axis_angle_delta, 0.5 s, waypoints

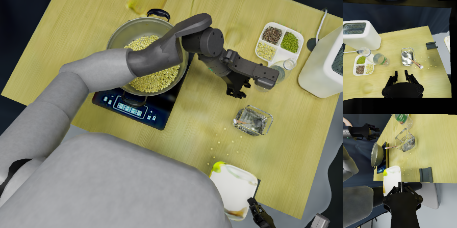R 86 -280 157, 58 60 -55, 0 -67 -74, 3. L 381 -145 198, 0 -64 -77, -100 7 -6, 25. Camera 133 -8 887, 14 6 -99, 37 -93 0

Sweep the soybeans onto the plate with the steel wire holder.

right position: -8.5 0.0 -9.0; rotation: -0.01 1.00 0.06 3.9; gripper: 0.0
left position: -0.5 -4.5 -4.7; rotation: 0.00 1.00 0.03 3.1; gripper: 2.7
